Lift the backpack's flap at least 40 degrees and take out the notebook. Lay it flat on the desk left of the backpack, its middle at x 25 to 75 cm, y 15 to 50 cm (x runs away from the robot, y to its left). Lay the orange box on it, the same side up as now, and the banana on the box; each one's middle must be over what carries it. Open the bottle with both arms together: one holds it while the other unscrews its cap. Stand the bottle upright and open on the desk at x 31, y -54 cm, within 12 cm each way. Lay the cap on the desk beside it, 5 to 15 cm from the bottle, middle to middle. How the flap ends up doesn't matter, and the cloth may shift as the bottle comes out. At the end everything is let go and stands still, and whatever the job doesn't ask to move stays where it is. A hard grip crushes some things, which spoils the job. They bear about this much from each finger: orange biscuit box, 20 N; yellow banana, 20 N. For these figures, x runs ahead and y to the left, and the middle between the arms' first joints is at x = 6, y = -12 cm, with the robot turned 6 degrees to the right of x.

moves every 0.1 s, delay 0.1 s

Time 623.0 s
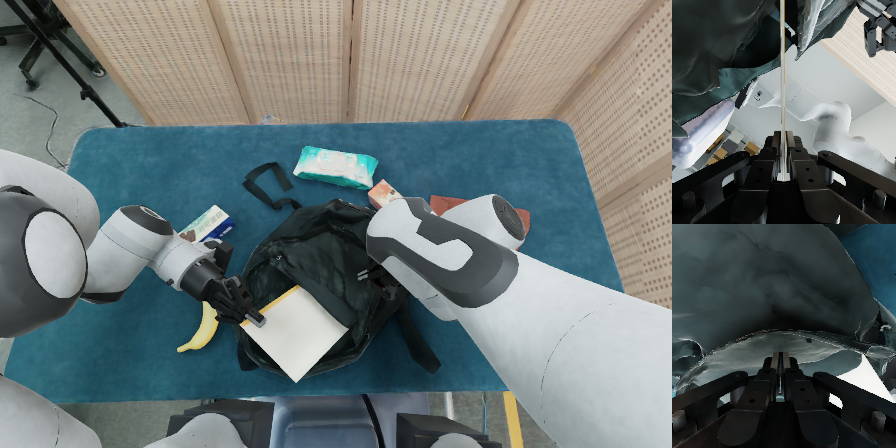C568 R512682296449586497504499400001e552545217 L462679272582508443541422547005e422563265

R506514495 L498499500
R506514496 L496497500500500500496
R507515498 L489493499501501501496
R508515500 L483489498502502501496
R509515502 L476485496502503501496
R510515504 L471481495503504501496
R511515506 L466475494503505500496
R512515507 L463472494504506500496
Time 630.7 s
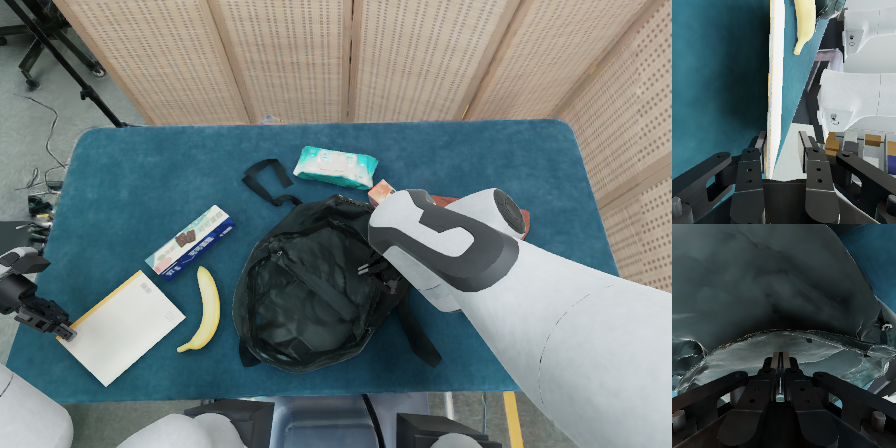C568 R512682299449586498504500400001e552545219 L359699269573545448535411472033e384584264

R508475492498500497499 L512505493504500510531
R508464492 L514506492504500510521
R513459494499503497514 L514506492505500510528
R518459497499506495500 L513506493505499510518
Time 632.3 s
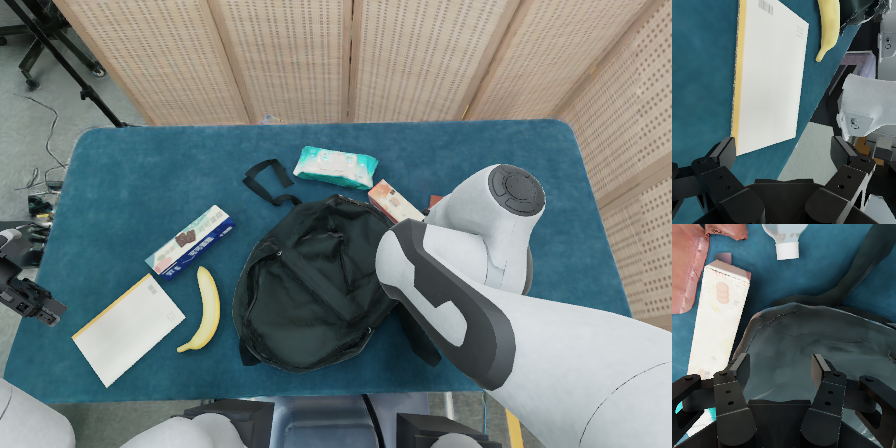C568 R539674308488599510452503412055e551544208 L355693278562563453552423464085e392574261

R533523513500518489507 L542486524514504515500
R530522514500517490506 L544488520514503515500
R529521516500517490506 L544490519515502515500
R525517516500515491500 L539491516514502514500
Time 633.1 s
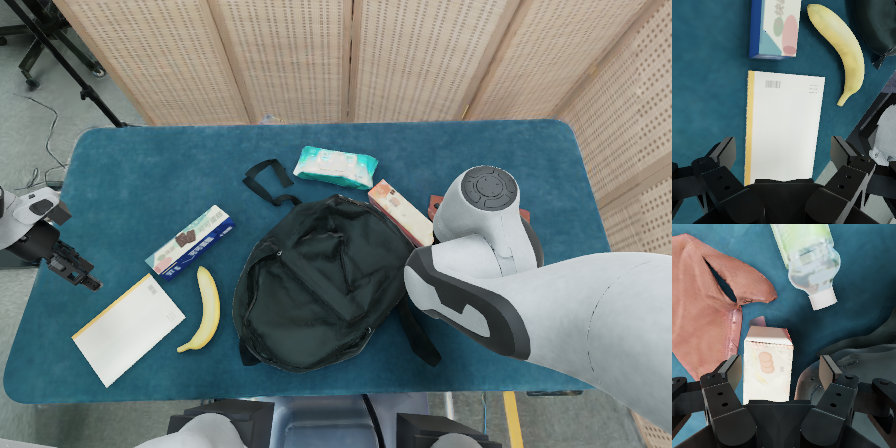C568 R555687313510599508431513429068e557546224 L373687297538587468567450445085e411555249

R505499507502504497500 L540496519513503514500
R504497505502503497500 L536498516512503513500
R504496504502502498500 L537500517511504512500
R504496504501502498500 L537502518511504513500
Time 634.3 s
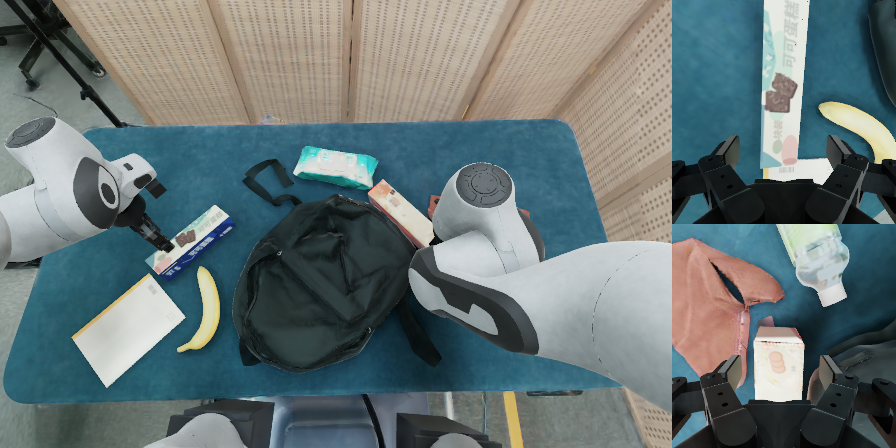C568 R556687316513599509428515432068e558547226 L401687320509599490574487434078e425548240

L514499505506503507500
L512499503505503506500
L510499502505503505500
L510499502505503505500
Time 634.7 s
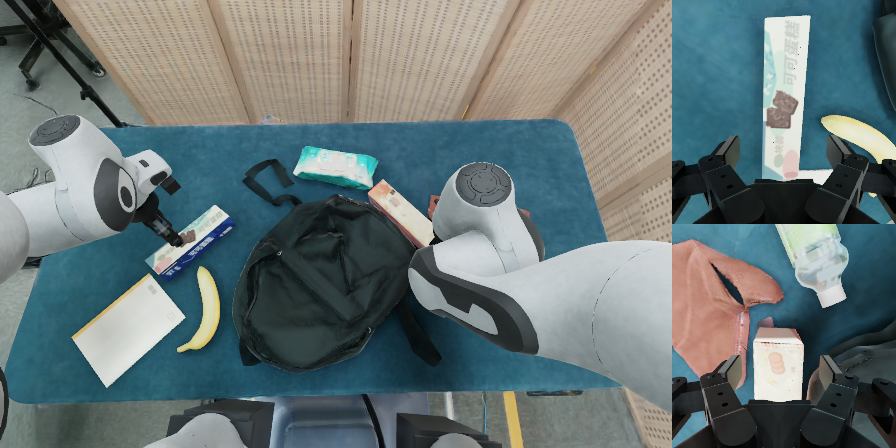C568 R556687315513599509428515432068e558547226 L405688323505600493574492433078e427548240

L510500502505503505500
L511500502505503505500
L509500501505503504500
L507500499504503503500
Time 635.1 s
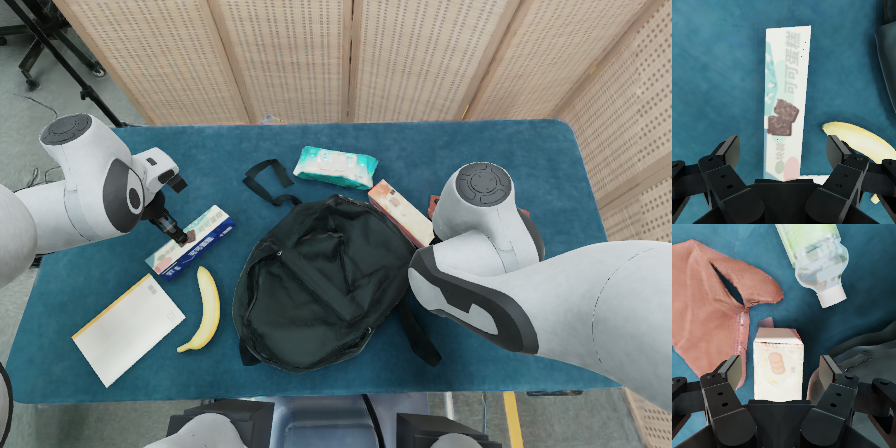C568 R556687315513599509428515432068e558547226 L407687325502600495574495433078e427548240

L505500497504503503500
L503500496503503503500
L503500496503503503500
L503499497503503503500
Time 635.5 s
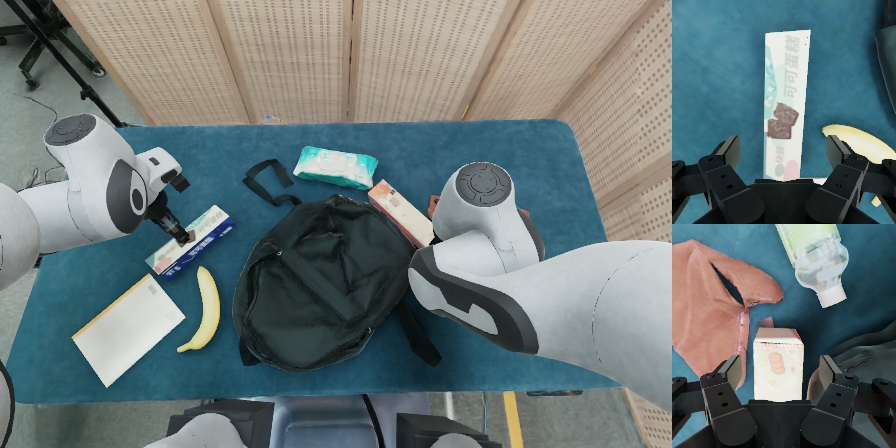C568 R556687315513599509428515432068e558547226 L408688325501600496574496432078e427548240

L504499496503502502500
L504498497
L502497497
L500498499
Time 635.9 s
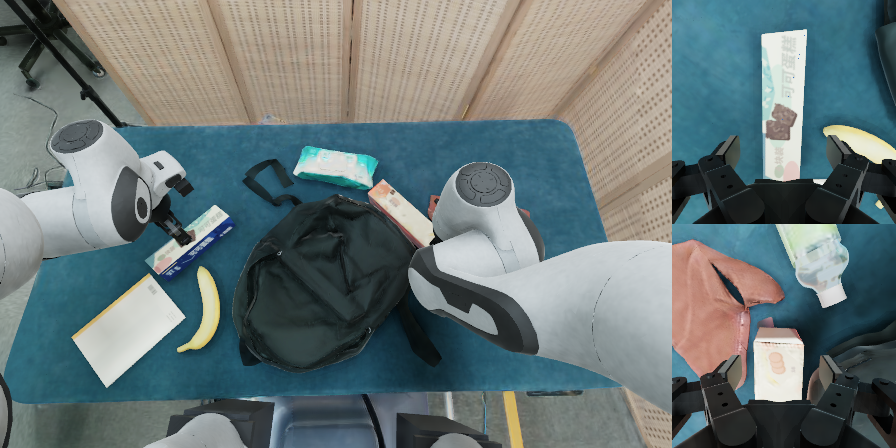C568 R557687315513599509428515432068e558547226 L409688325499600498572499431078e428548239

hold
hold
L499501501
L499502501
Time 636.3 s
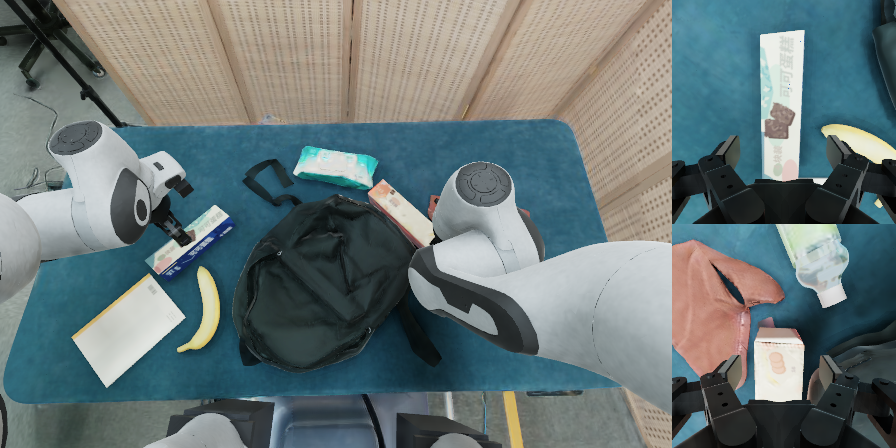C568 R557687315513599509428516432068e558547226 L409687324499600499572500431078e428548238

L499502501
L499502501
L499501501
L499502501
L499501501
L499501501
L499501501
L499501501
L499501501
L499501501
L499501501
hold
hold
L499500502
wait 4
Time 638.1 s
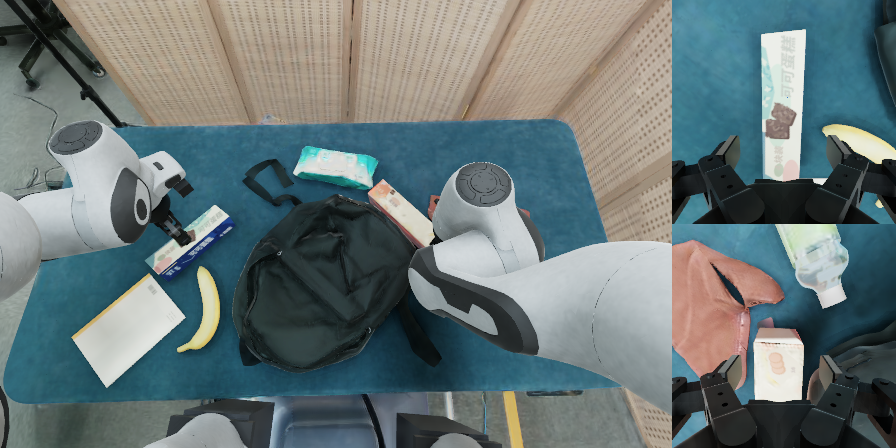C568 R557687315513599509428515432068e558547226 L408687325499600499572500431078e428548239

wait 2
R500504503 L500506500
R500508505501500500500 L501512500500501500500
R500518509502500501500 L501525501501502499500
R500529513503501501500 L502536502502503499500
R501537514502501503500 L502543501502503499494
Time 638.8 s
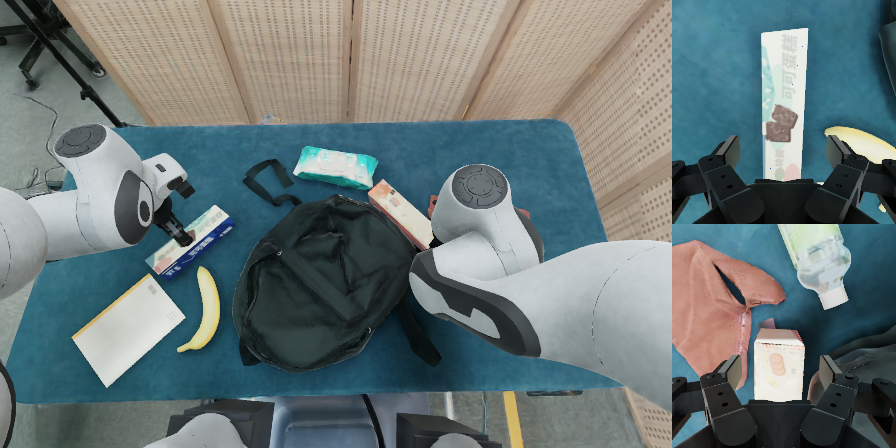C568 R557688315515598510429518432068e559547228 L408691325499600499572500431078e427549242

R501541514501501504500 L503546499501503499494
R500537514500501504500 L503541498501502498494
R499532514501501503500 L504534499
R497524513501501503500 L504523501
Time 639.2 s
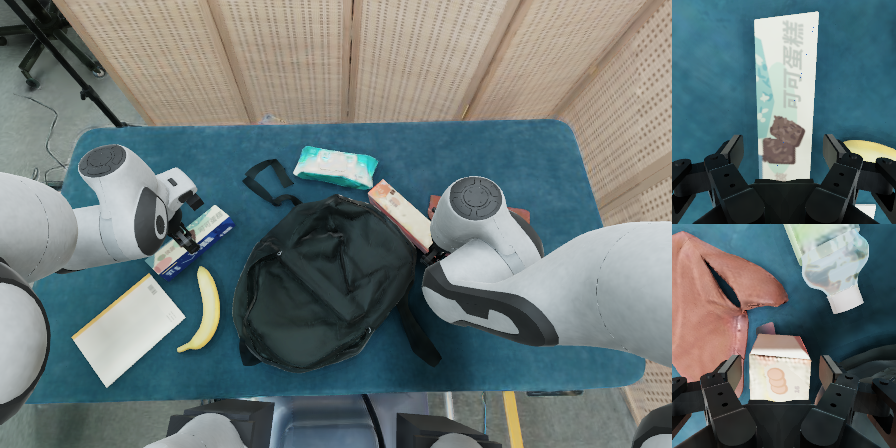C568 R558696316514598510429517432068e564550235 L408703325498600499571501430071e426553251

R497518512 L503515502
R497512511 L503507504501502498494
R498509510 L502503504502502498494
R498507509 L502500504502501498495
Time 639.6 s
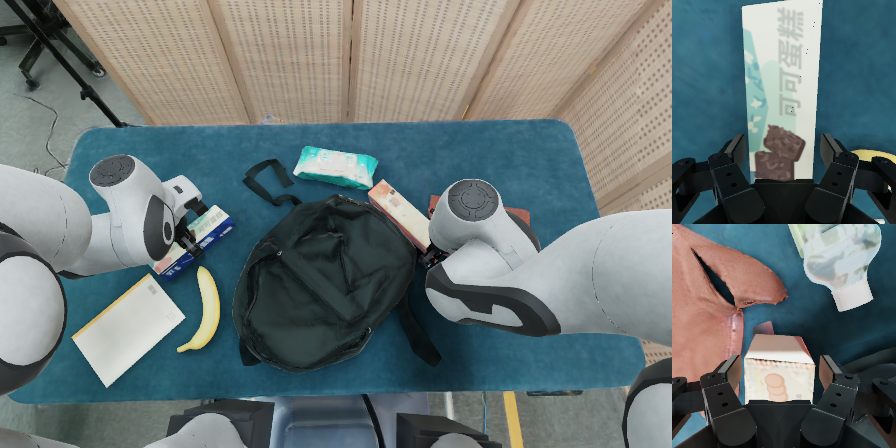C568 R558700317513599510429517432068e565552240 L408709324499600499571500430065e426556256

R498507508 L503499503
R498507507501501501481 L503499502501501498483
R498507507501501501481 L503499502501502499483
R499507506501501501485 L502499501501501499484
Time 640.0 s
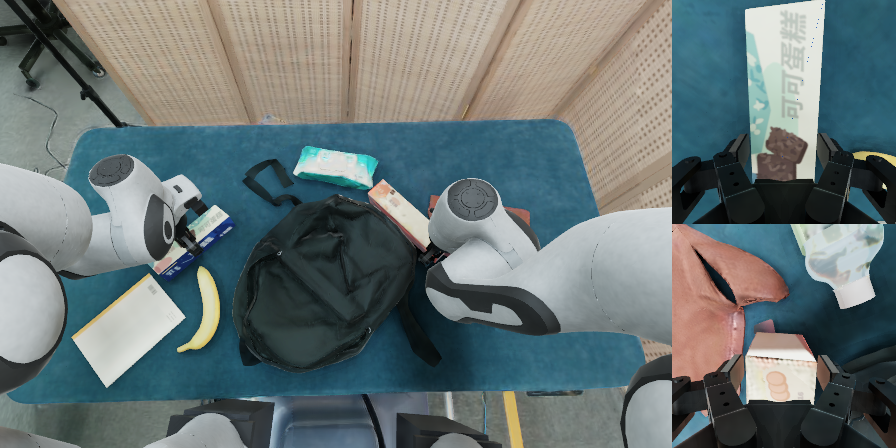C568 R558700318513599511429517432060e566552240 L408709325499600499571500430057e425556256

R499506505500501501494 L501499501501501499494
R499505503
R499504502
R499503501
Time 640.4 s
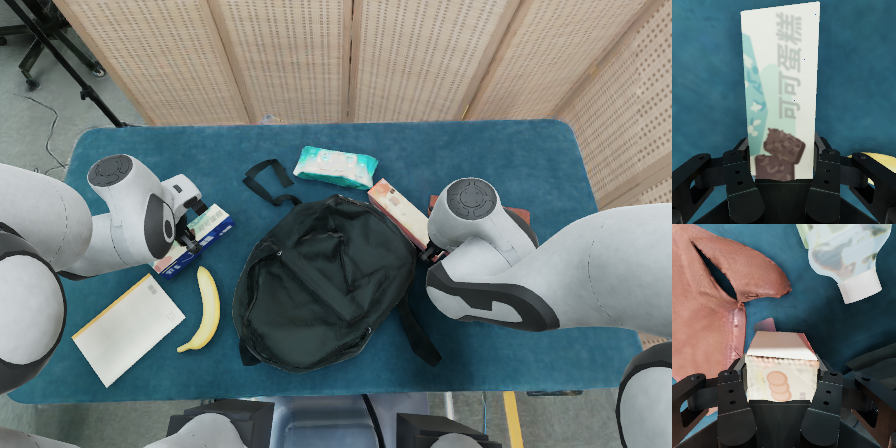C568 R558701319513599511428517433049e566553242 L409708325500600500571500429046e425556256

R499503500
R499502500
R499502500
R499502500
R500502501 L501498499
R501502502 L501496500
R503502503 L507494505500499500500
R505502504 L512493510500498500500
R506502505 L518493516500496500500
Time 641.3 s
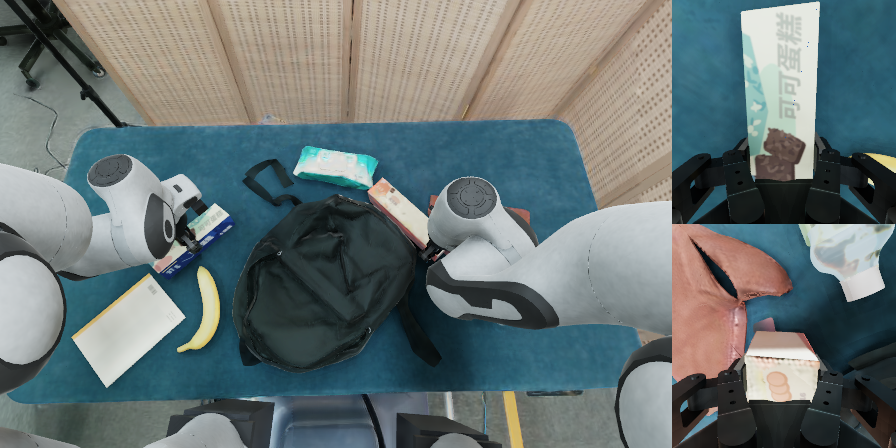C568 R558701320513599511428517433049e566553242 L409708326500600500570500429046e426556256

R507501505 L523494521500494500500
R507501504 L526496524499493501500
R507501503 L527498524498493501500
R506501501 L525501523497493500500
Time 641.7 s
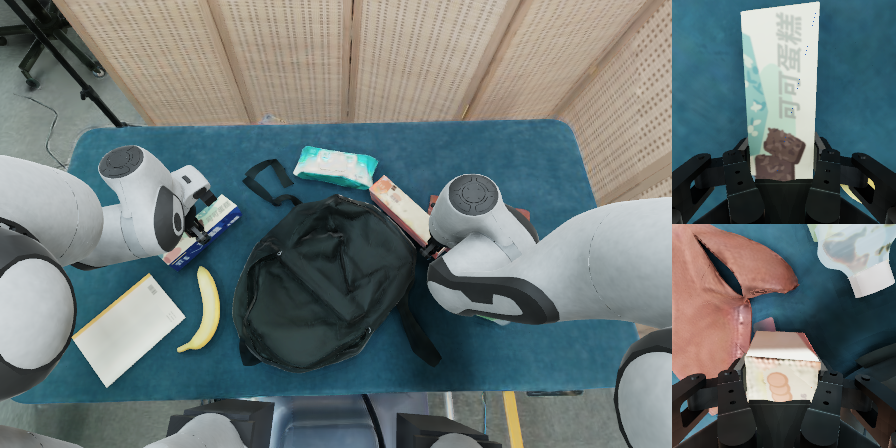C568 R559702322513599512427517433049e567554243 L415707331500600503572502431046e427556257

R505500500 L521502521497494501500
R505500499 L513505515497495501500
R505500499 L507507509497495501500
R505500499 L503506504497496501500
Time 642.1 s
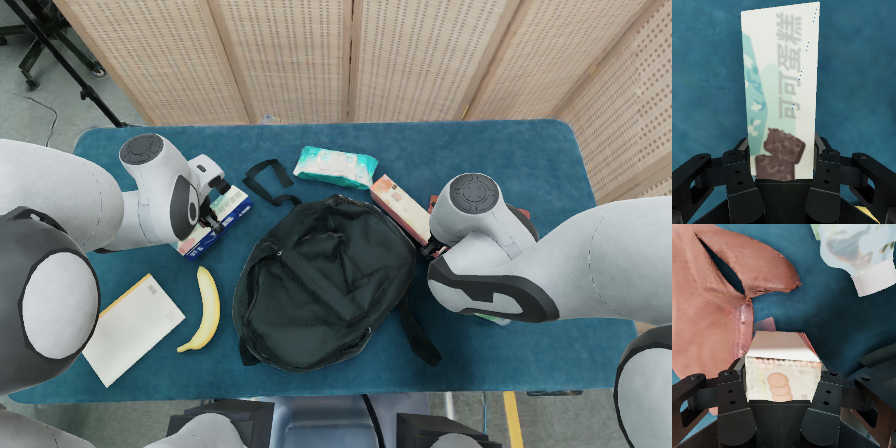C568 R559702322512599512427517434049e567554244 L421707337500600503574502433046e429558260

R505500499 L501503502497497501500
R504500498 L501501501497497501500
R503500498 L501501501497497501500
R501499498499500500519 L501501501497497501524
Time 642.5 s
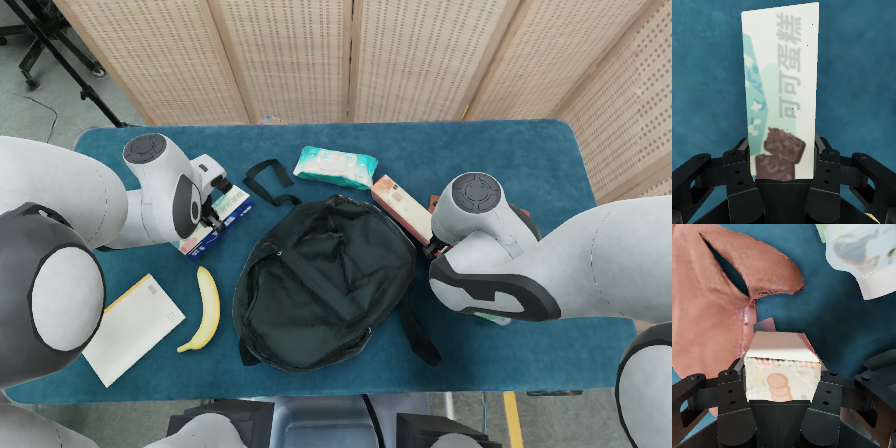C568 R560702322512599511428517433049e567554244 L421708337500600502575501433046e430559261

R500499498500500500519 L501501501497497501524
R499499498500500500516 L501500501498498501521
R498498499500500500507 L500500501499499501511
R498498499
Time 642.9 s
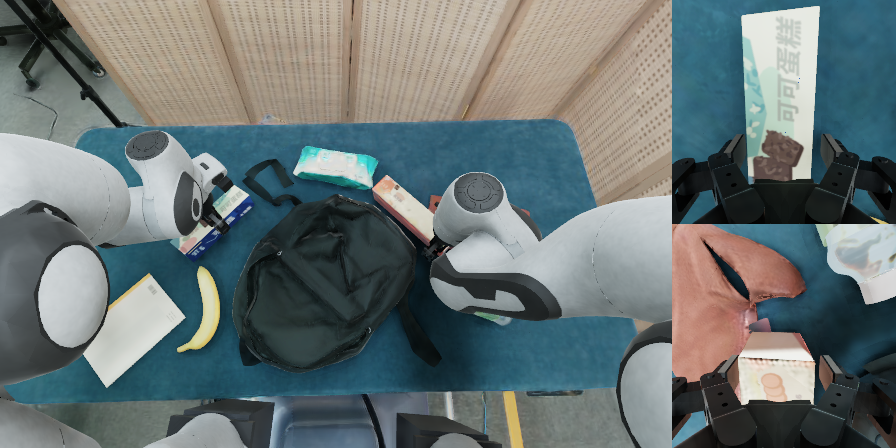C568 R561702322512599511428516432068e568555244 L421709338500600501576500435069e430559261

R498498499 L498499499
R498498499 L498499499
R498498499
R498498499
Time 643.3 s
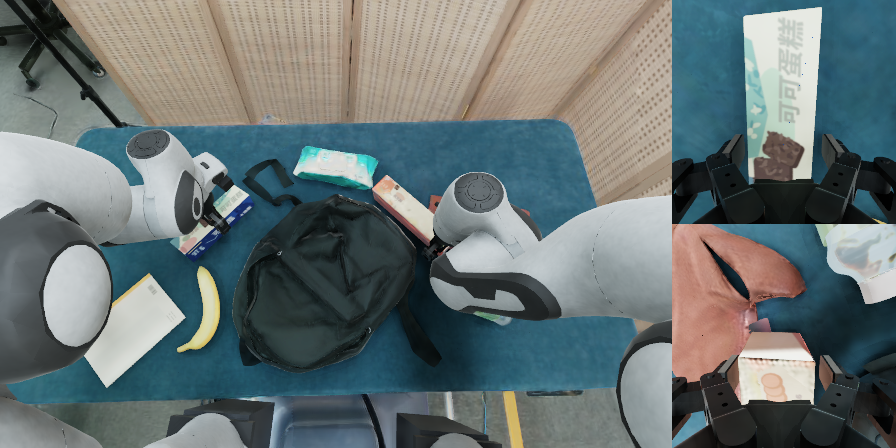C568 R561702322512599511428516432068e568555244 L421709338500600500576500436070e430559262

R498498499
R499498499
R500498499
R499497501 L500495499
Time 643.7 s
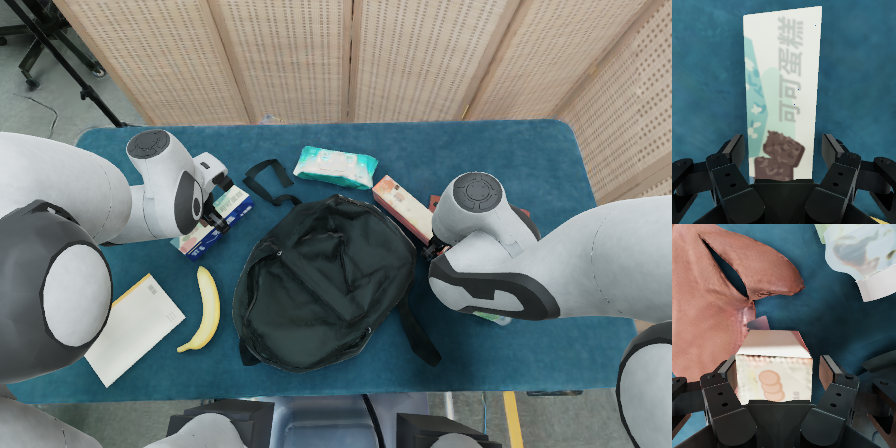C568 R560702322512599511428516432068e567555244 L421709338500600500576500435070e430559262

R497496503 L500490499
R492494508 L500479499
R489492513 L500467499
R485490519 L500458496500498500500
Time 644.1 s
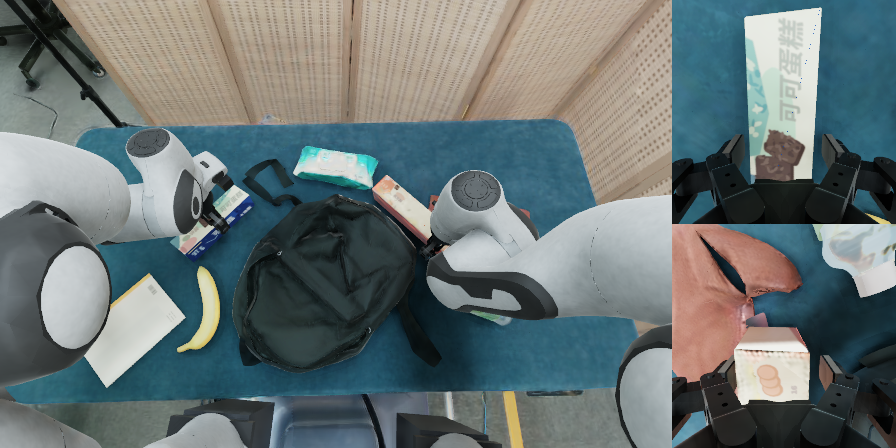C568 R559701323512599511428516433068e567554244 L421707338500600500576500435070e430559260

R483490522 L501454493500497500500
R482491524 L502460479500491500500
R482493525 L503468466501486500500
R482495525 L505479452501481499500
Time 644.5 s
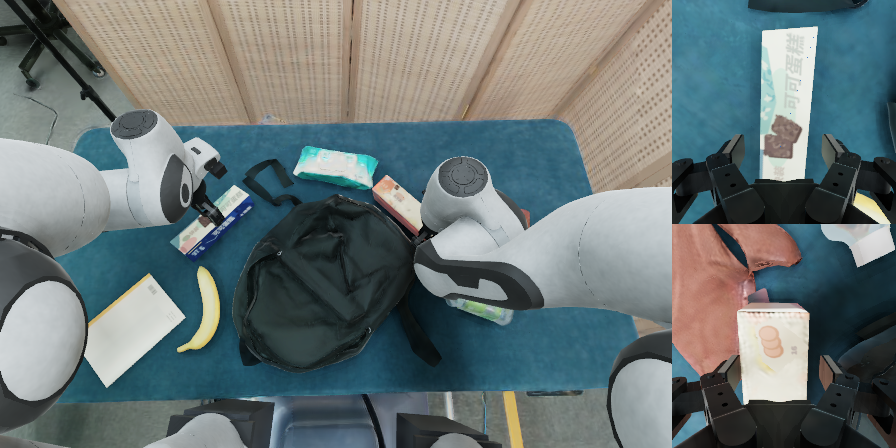C568 R554698327512599511428516433068e565554244 L421696338499600500580501439070e431554253

R481497525 L505485442500478499500
R486501520 L505489452501483499500
R486503520 L505489453502482500500
R486504520 L505489453502480500500
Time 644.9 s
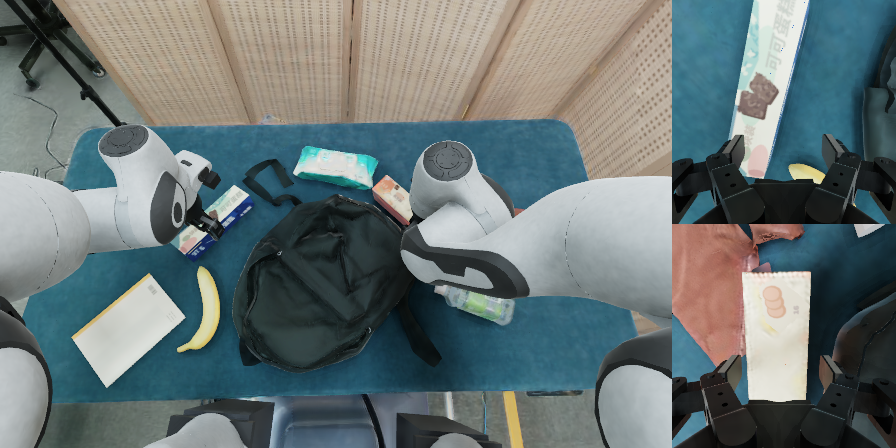C568 R549695332513598512429517432068e563555245 L421693325500600498590499456070e431549243

R488504518 L504491462503485500500
R490505516 L504493458503484500500
R492505514 L504495454504482500500
R494506511 L504496459504484500500
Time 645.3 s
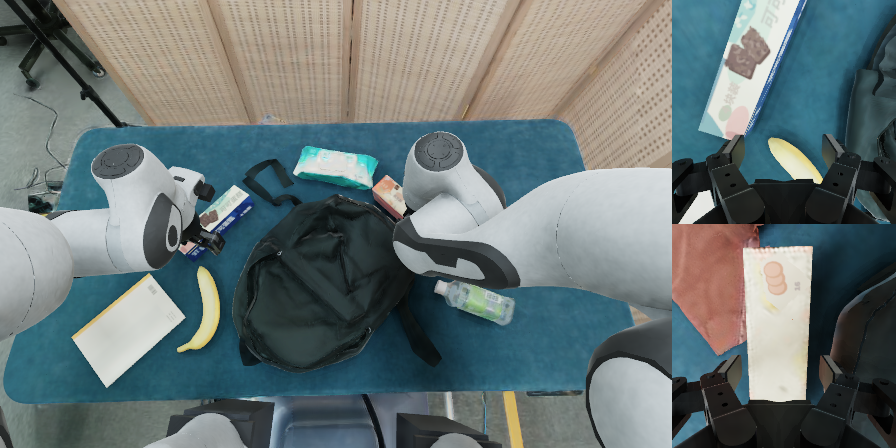C568 R545694335513599511429517432068e563555246 L422691315499600497596500473070e431546234

R496506509 L505498455504484500495
R497506508 L504500453504483500495
R498506507 L503501456504484500500
R498506507 L502502455504484500500
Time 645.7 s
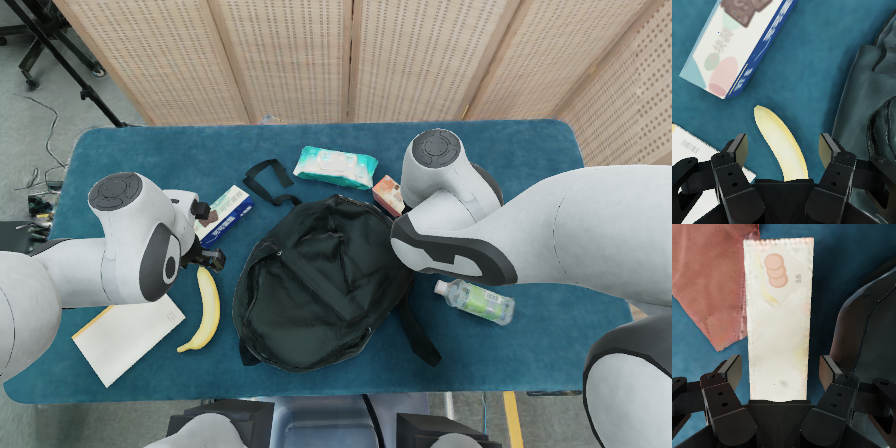C568 R545694336513599511429517432068e563556247 L424692303499600497600501490065e431545226

R498506506 L501502458504485500500
R498506506 L501502462504486500500
R498505504 L501501468504488500500
R499503503 L501503475504491500496
